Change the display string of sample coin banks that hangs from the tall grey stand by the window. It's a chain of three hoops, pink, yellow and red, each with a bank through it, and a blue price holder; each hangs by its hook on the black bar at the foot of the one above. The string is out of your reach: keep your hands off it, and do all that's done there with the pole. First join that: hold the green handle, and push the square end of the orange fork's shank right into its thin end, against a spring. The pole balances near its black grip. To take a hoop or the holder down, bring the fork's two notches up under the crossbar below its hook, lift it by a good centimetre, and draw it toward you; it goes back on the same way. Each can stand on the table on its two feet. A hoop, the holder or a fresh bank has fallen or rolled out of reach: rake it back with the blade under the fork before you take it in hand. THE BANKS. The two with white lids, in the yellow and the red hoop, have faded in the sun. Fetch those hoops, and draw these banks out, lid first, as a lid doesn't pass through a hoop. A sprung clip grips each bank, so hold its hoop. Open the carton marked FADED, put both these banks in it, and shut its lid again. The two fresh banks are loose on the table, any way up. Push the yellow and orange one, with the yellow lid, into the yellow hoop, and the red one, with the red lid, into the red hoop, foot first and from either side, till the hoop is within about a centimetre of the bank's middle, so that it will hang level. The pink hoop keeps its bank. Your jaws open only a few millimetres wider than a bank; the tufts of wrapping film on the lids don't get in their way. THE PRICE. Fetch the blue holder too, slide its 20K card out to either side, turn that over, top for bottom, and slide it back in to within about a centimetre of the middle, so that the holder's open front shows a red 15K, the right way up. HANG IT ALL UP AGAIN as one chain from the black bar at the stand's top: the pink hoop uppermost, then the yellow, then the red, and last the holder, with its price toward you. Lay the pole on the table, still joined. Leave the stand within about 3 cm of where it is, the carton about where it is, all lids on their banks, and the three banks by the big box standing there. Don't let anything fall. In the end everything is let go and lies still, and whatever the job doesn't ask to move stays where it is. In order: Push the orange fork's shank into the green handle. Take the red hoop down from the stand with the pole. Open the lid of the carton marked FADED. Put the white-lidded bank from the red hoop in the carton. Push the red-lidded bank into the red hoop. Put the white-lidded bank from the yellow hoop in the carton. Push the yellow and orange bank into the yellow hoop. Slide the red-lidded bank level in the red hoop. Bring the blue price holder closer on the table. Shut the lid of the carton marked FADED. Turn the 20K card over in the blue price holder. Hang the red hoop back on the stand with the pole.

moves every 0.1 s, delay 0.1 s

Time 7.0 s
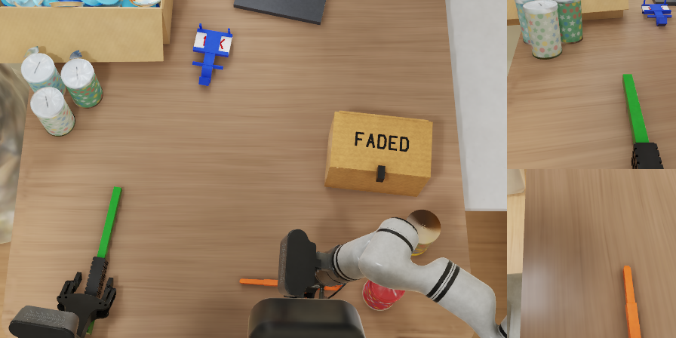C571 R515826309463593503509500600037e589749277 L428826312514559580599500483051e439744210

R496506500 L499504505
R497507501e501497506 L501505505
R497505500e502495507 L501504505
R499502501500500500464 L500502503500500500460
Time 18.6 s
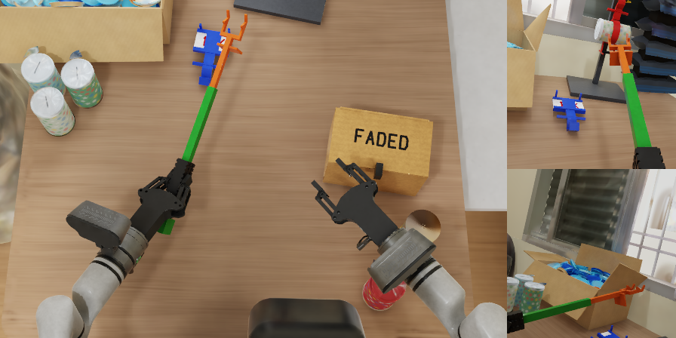C571 R533780348445517581580482558046e594752232 L470803356542529586590480462023e434756237

R520501513493508500500 L511492511504495502490
R515502513495508497500 L512490509503496502490
R517505517493513497500 L512488511503495504490
R518503518494516497500 L518485513503495504490
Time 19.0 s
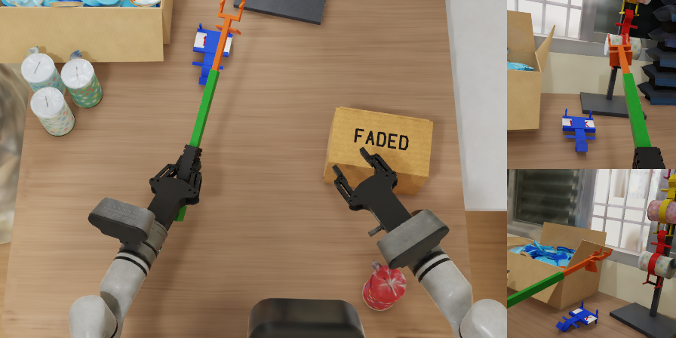C571 R540782354457526586587486548046e602749237 L474800360536527589593486467023e440757236

R517504515494518499500 L515487513502495504490
R512504510493518502500 L513489512501496504490e485499512
R509505506493518504500 L512489511500497504490
R507506502492517504500 L506494510498497504490
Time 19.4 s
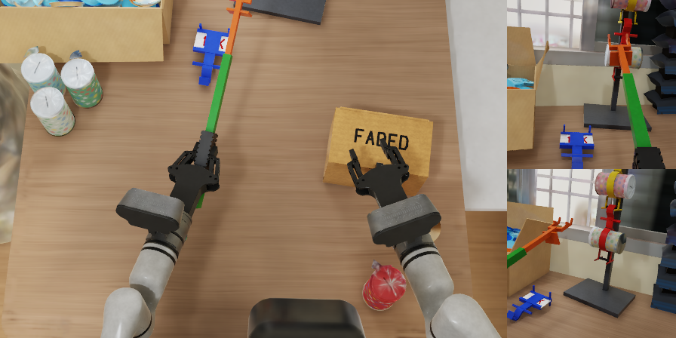C571 R547784358480534592596489525046e602750246 L480796364529528591596490473023e438757241

R506507500491516504500 L503497510497498505490
R505507498489515505500 L501500510496499505490
R505508496488515505500 L501501509495500504490
R504509494488515504500 L499503508495500504490
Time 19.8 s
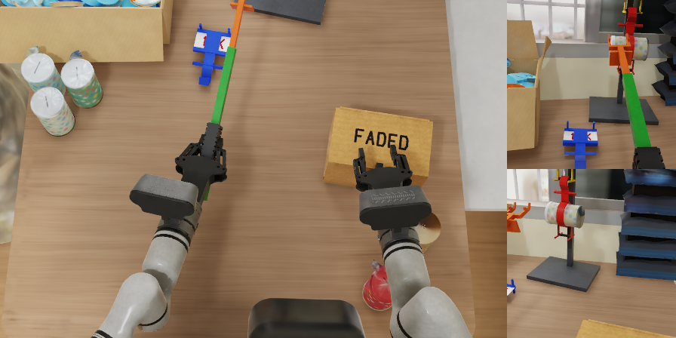C571 R552788357502549587600496500046e591755252 L481796368525537590597494476023e427754254

R502510492487514504500e479505529 L498505508494500504490
R501509491487512505500e486500534 L497505508494500504490
R501506493488509503500 L497504509494500504490
R499503496493505502500 L496504508494500504490
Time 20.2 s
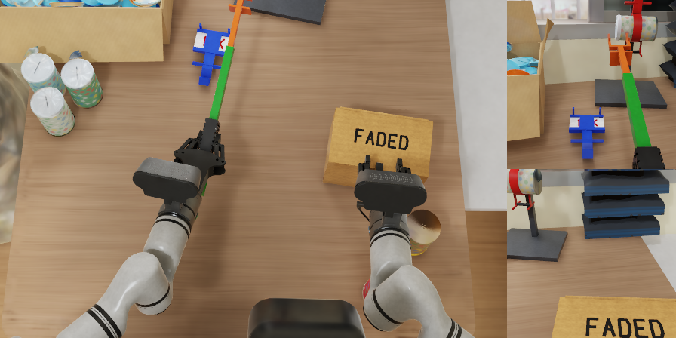C571 R554792353513564576599499484046e585757260 L479800371522547586597497477023e423749265

R495501499 L496503508493500503490
R497500500e512493516 L495502509493500503490
Re515491520 L494501510494501504490
R500498502 L493500510494501504490
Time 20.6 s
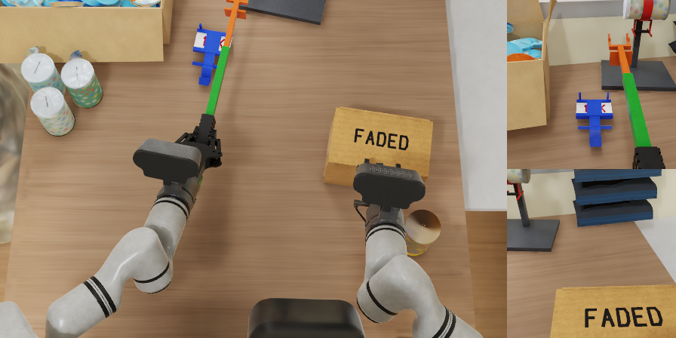C571 R554792353513565575599500483046e585756264 L478801373520555581597498477023e420744274

L491500510493500504490
Re509493512 L491498511493500503490
Re512491516 L491496511493500503490
L490494513492500503490
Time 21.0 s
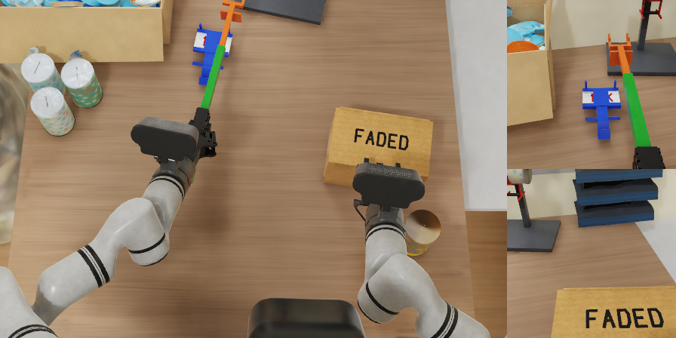C571 R553792353512564575599500484046e587754267 L474801377517566573598499478023e419735285

L491493513492500503490
L493493510496499502490
Re509492513 L495494508497499502490
Re509491514 L496496507496500501490
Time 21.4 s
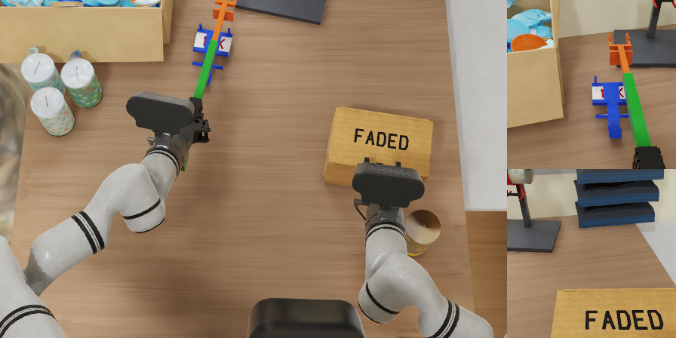C571 R553793353512565575599501483046e588753269 L472800380515572568598500479023e419728291

R501499501 L495494509497500501490
L496495506
L497495506498500501490
L497496506497500501490
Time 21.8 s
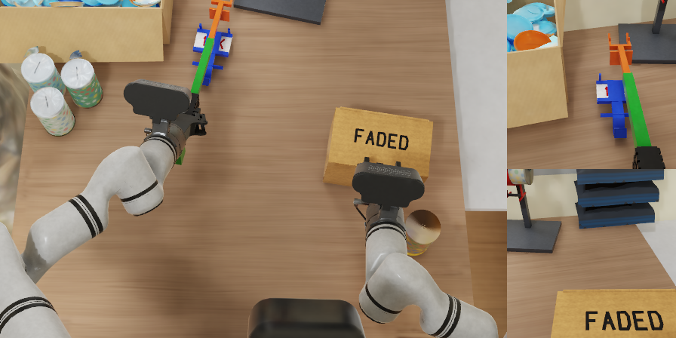C571 R553792353512564575599500484046e590751272 L471799382515575565598499479023e419724295

Re506493510 L496494508497500501490
Re506493510 L497495506
R501499501 L497496505
L499498502
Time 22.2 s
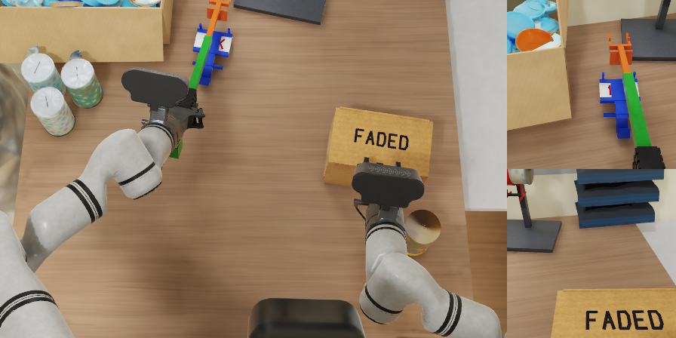C571 R553792353512564576599500484046e591750274 L470797383514577562598499479023e420721297

L499499502
L500499502
L500499502
hold
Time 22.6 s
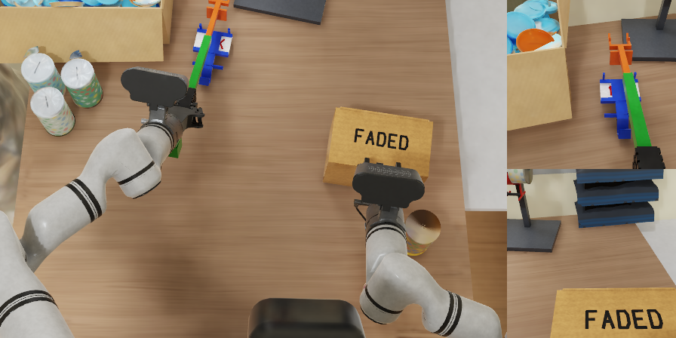C571 R554792353513564575599500484046e591750274 L469797384514577563598499479023e420721297

hold
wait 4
R500504500502500500500 L500507500
R500508499505500499500 L500514499
R501515498507500499500 L500521497
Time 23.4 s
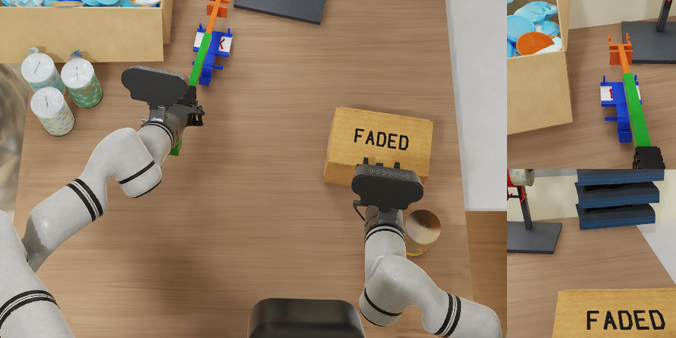C571 R553794353513562578599500484046e592750272 L469799385514576563598500479023e421722297

R500518498507500499500 L501524497
R500518498504500499500 L501522498
R499516499 L502520498499500500490
R499509500501500501462e502499501 L501512498
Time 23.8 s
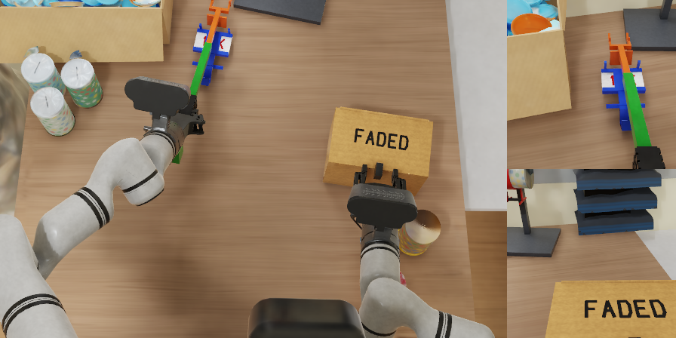C571 R553801353514556581599500484046e592752269 L469807384513576563598500479023e423726296

R500503500500500500462e502498503 L502505498
R500499501500499499475
R501499501500500500494
hold
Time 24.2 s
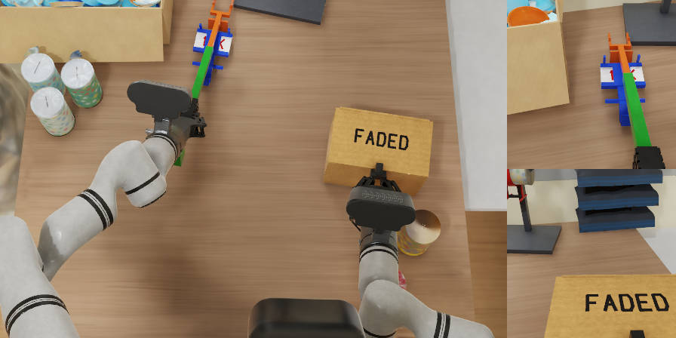C571 R553802353513556581599500484012e592751269 L470809384514577563598500479023e424728296

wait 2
R500496501496500501500 L499500496
R500492501492500501500 L498500492
R501487502487500502500 L497500490
R501484503484500502500 L495500490
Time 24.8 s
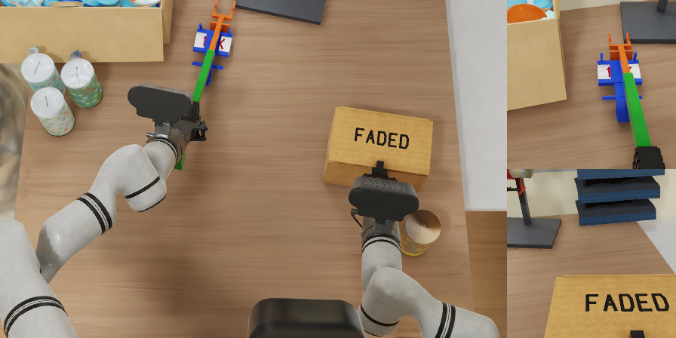C571 R553799353512565575599500484012e592749274 L470809381514577563598500479023e422728294

R501483504483500503500 L495500485
R500483505482500503500 L494500481
R500483506482500502500 L492500479
R500483507482500502500 L492500479
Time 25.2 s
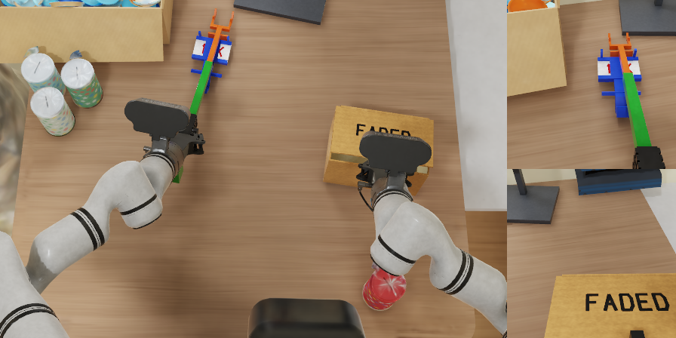C571 R554792355509583556599501484012e590741287 L469809374514577563598499479023e418730290

R501484508482500502500 L492500479
R501484509482500502500 L492500478
R501484509482500502500 L492500477
R501485510482500503500 L492500477
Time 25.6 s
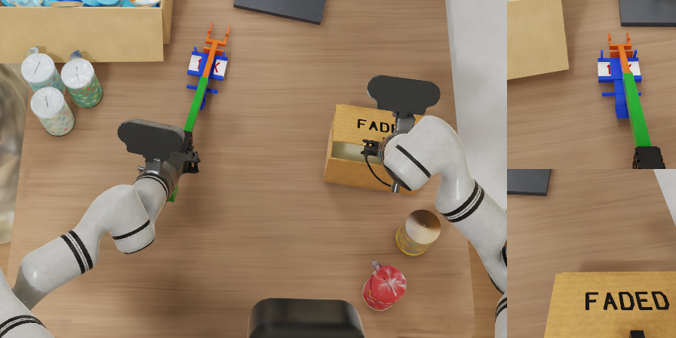C571 R554785360504596529599500484012e584727301 L467809364514577563598499479023e413731283

R501487510484500502500 L493501477
R501488510487500502500 L493501478
R500491507492500501500 L493501477
R500494505495500501500 L493500477
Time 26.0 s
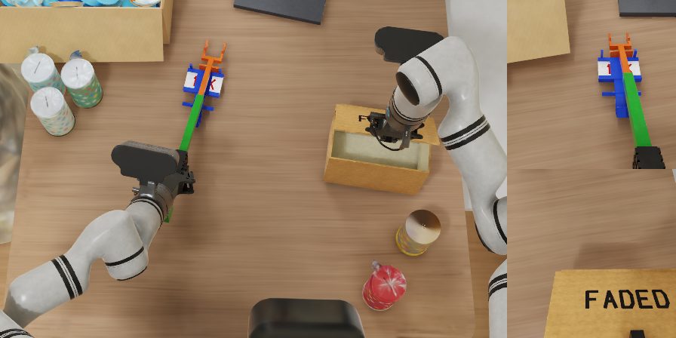C571 R555782362501599512599501484012e579716308 L465809355514577563598499479023e409733276

R500497504498499500511 L493501477
R500498503500500500511 L493500478
R500499501503500499509 L493500477
R500500501505500499500 L493500477
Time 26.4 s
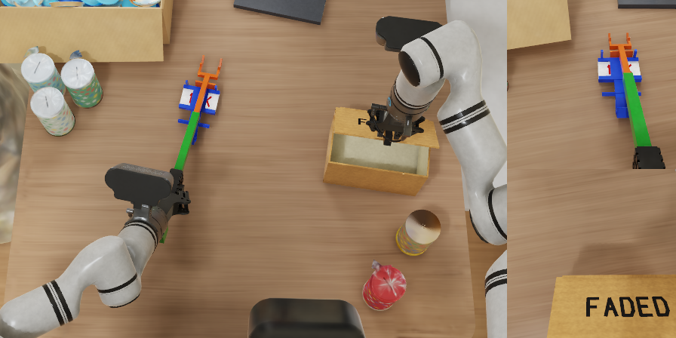C571 R554780364501599514599501484022e578715309 L463809347514577563598500479023e407733269

R502502499510500498500 L493501478
R503503498513500497500 L494501481
R503505496508500498500 L496500488
R503505497510500498500 L496500491
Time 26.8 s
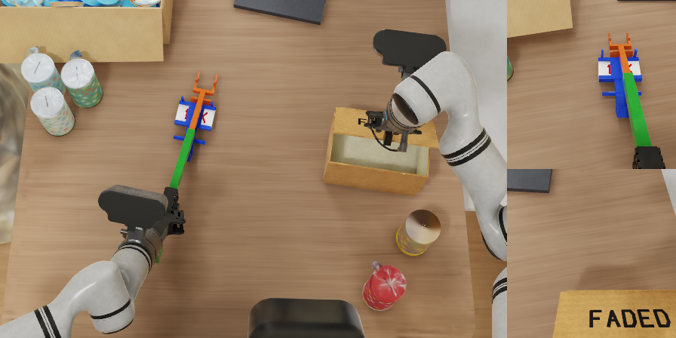C571 R555780364504596528599501484022e583722305 L462809339514577562598500479023e405734263

R502502500515500497500 L497499491
R501505497510500498500 L497500492
R501504498509500499500 L498500493
R501501500511500498500 L498500493
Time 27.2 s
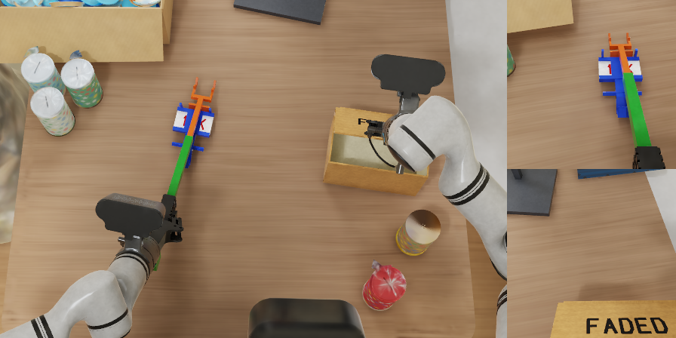C571 R555780365507589545599501484022e587729300 L461809337514577563598500479023e404734260

R501503498511500498500 L498500492
R500502499513500498500 L497500493
R500502499515500498500 L497500493
R500503499511500498500 L499500494
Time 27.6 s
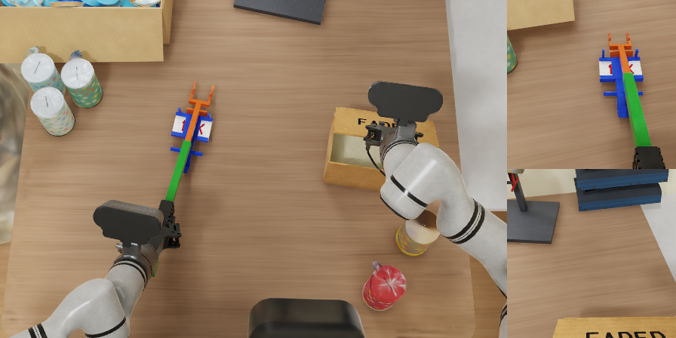C571 R555780365510577563599500484023e590736293 L460809334514577563598500479023e404734258

R501503499512500498500 L499499497
R500500500517500498500
R500502498518500498500
R500501499519500497500
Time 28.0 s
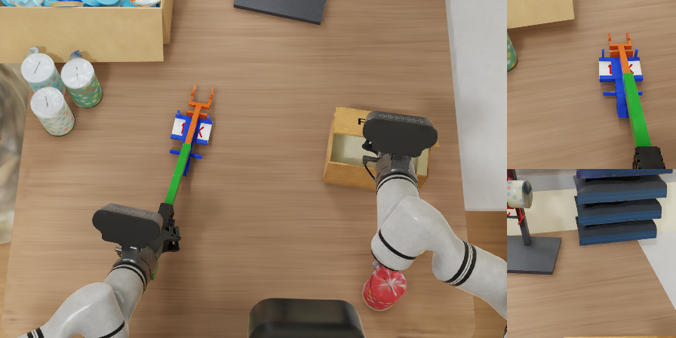C571 R556780366512562577599500484023e592742285 L460809333514577563598500479023e403734257

R500501499519500497500
R499501499518500497500
R500500499516500497500
R499500498514499498500
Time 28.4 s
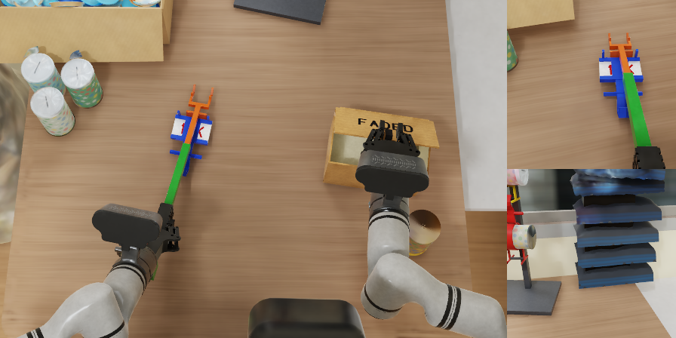C571 R556779366515539591599500484023e593748276 L460809333514577563598500479023e403734257

R499501499507500499500
R499502499
hold
hold
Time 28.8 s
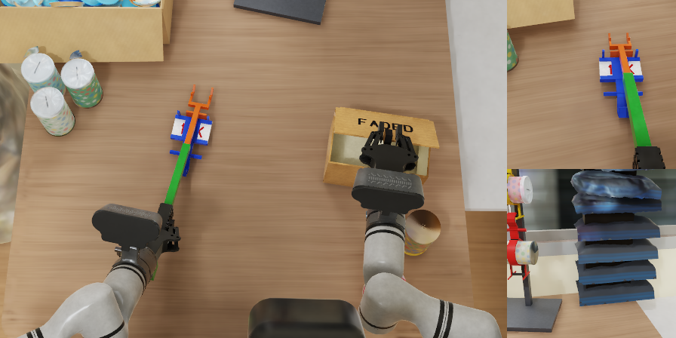C571 R556780366515533593599500484023e593750273 L460809333514577563598500479023e403734256

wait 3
R499502497503499499500 L500496500504500500490
R499504494506499499500 L500493499507500499490
R499508492507500499500 L507487504509500498490
R499507492507500499500 L513481510511501497490
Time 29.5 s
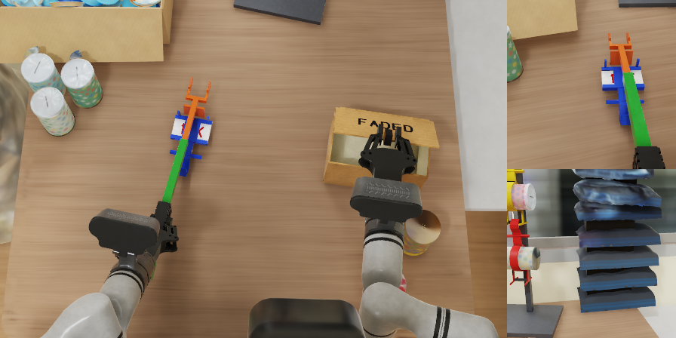C571 R555780364516526595599500484023e593750271 L459806334514571569598501480023e404735253

R498505495503500500486 L520478519508501497490
R500503498500500500486 L521481523503501499490
R500501500500500500491 L524480527503501499490
L517487516
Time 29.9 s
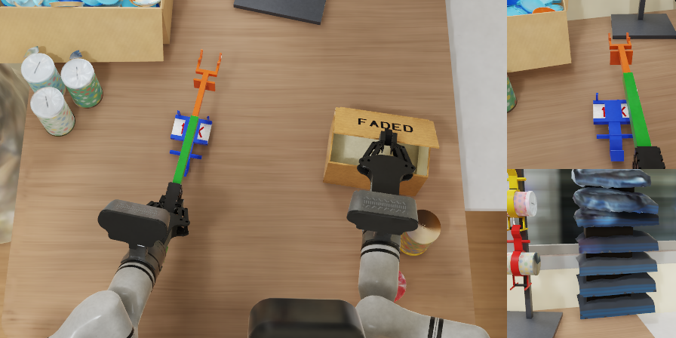C571 R555781363516523596599500484012e592751270 L468797343516565574598500479023e408739257

R501499501497500501500 L516488515
R501498503495500501500 L518485520501501500490
R501497505493500501505 L525479527503502499490
R501498504495500501500 L516488516
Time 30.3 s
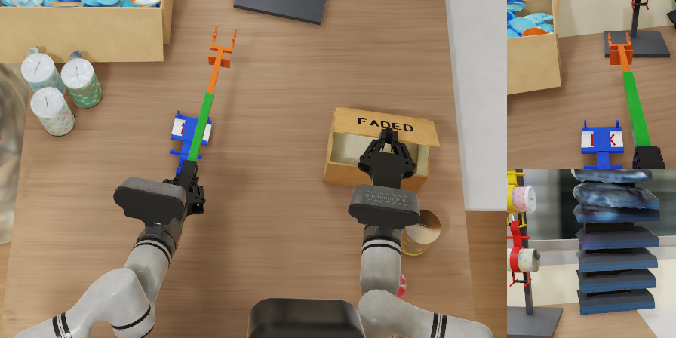C571 R555780364515530594599500484012e593750272 L474791351517563575598500478023e412740267

R501497505494500501500 L516488516
R501496508490500502500 L518485521501501500490
R502495510488500502500e504487522 L524479526503502500490
R501497507492500501500e503490516 L517488515
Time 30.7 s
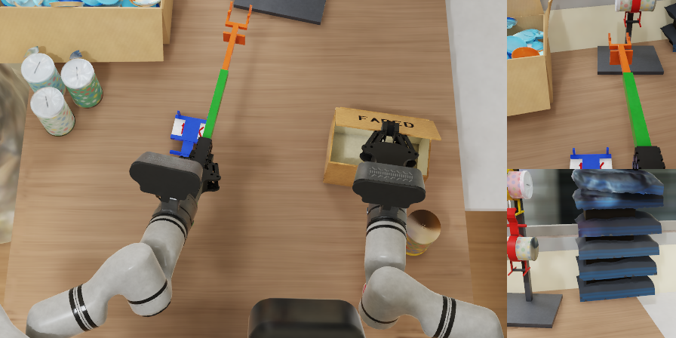C571 R556778367514541590599500484012e593747277 L480785359518562576597500477023e417740277

R501497507492500501500 L517488516
R501497509489500502500 L518485521501501500490
R501496510488500502500 L523479526503502499490
R501498506492500501500 L517488515
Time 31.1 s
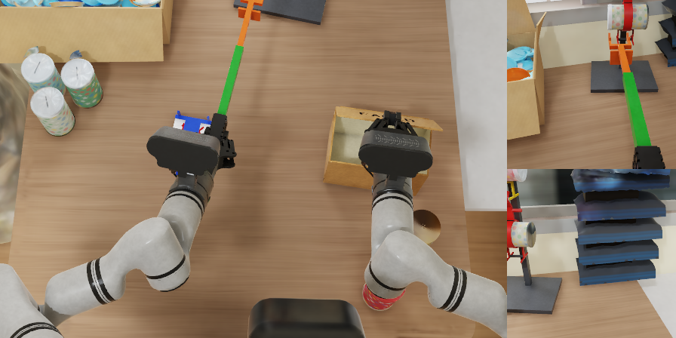C571 R556777371513554583599500484012e593743284 L487779367519560577597500476023e423738286

R501499507491500502500 L515489517
R502498511487500502500 L517489523501500500490
R501498510487500502500 L518486525
R501499512486500502500 L516492524
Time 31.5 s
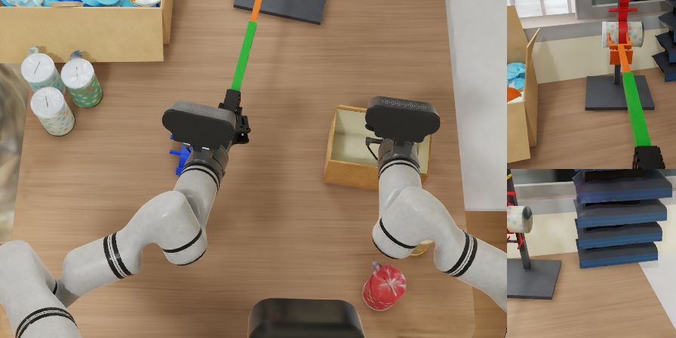C571 R557775376512567574599500484012e591735293 L492775376518560578597500477023e428735292

R502499515483500502500 L512496528
R502500516481500503500 L510498525
R502501515480500503500 L510499520
R502502515480500503500 L506499511
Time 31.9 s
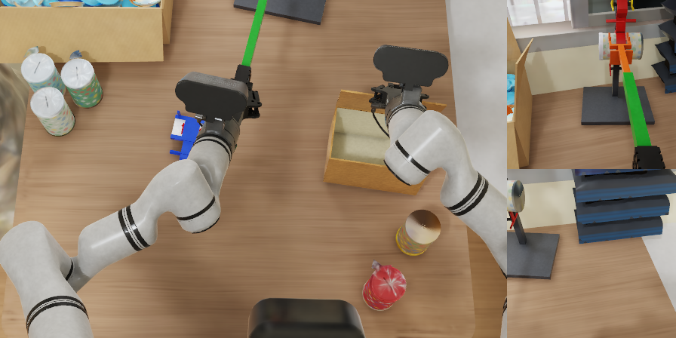C571 R558775382509581557599500484012e587724302 L495775384518560578597501477023e432733296

R501503514480500503500 L503499504
R501504510484500502500 L502500500
R500504506487501502500
R500504503492501501500
